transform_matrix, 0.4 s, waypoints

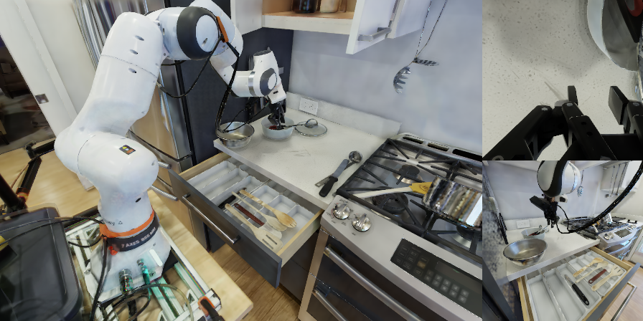R 743 155 132, 32 -6 -95, 91 29 29, 37. Camera -41 -505 637, 52 63 -58, 76 -64 -2
matrix: -0.253 0.914 0.318 0.743 0.957 0.285 -0.058 0.155 -0.144 0.289 -0.946 0.132; gripper: 0.037

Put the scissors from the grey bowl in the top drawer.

matrix: -0.264 0.886 0.381 0.823 0.938 0.328 -0.113 0.188 -0.225 0.328 -0.918 0.140; gripper: 0.038
